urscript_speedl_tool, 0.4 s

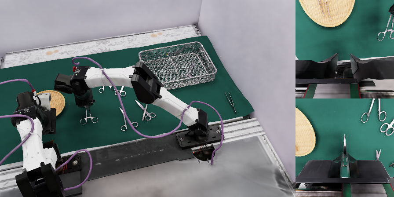R -275 955 719, -10 87 48, 98 -1 22, 10. L -406 931 567, -6 87 50, 99 0 11, 43. Camera 1008, 0 78 62, 100 0 0

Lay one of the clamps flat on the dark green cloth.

speedl(in_tool([-0.016, -0.005, 0.026, -0.01, 0.00, 0.00]), a=5) # right
rq_move(255) # right
speedl(in_tool([0.000, 0.000, 0.000, 0.00, 0.00, 0.00]), a=5) # left
rq_move(132) # left
